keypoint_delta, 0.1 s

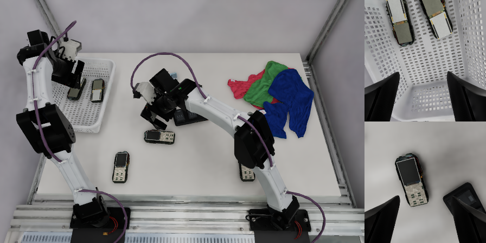R -93 851 514, -52 83 20, 35 -1 94, 74. L -436 787 637, 7 86 50, 93 12 -34, 69. Camera 964, -1 86 50, 100 1 0

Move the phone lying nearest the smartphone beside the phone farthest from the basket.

R482526500541513450494516470 L471518523477497525477496492
